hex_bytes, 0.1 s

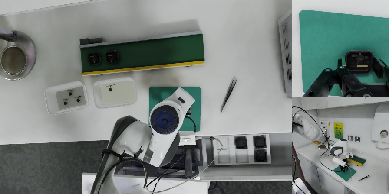R -50 899 -64, 0 100 -1, -100 0 -7, 50. Camera 917, -17 99 -1, 99 17 0

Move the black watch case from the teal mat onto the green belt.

7AD832726800800800E3A
